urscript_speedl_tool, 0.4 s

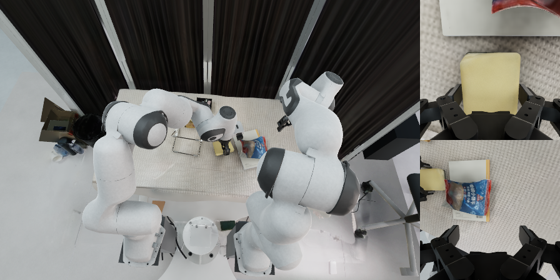R 372 960 551, -21 98 -6, 94 21 26, 85. L 90 1168 557, 0 100 0, 26 0 -97, 77. Camera 1190, 2 89 45, 100 -2 0

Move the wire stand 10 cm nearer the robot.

speedl(in_tool([0.000, 0.000, 0.000, 0.00, 0.00, 0.00]), a=5) # right
rq_move(0) # right
speedl(in_tool([-0.004, -0.001, -0.096, 0.01, 0.00, 0.00]), a=5) # left
rq_move(0) # left
